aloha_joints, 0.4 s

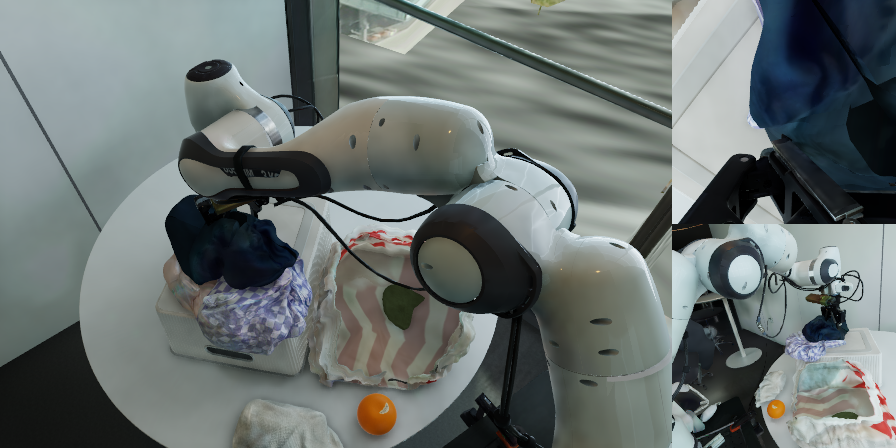R joints -3 38 23 -77 -15 113 23, 708 174 230, 0 1 -100, 3 100 1, 62. Camera 60 336 969, 56 -33 -76, -51 -86 0
[-0.054, 0.667, 0.401, -1.350, -0.261, 1.980, 0.395, 0.70]

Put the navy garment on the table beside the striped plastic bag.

[-0.019, 0.652, 0.409, -1.114, -0.249, 1.727, 0.372, 0.26]
